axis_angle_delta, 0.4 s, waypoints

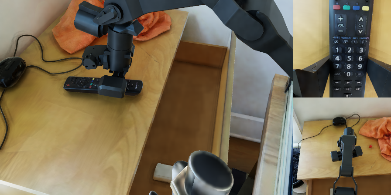R 516 12 18, 14 5 -99, 32 -95 0, 45. Camera 236 430 503, 29 -62 -73, -91 -42 0

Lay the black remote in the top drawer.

position: -0.2 0.0 2.7; gripper: 3.3
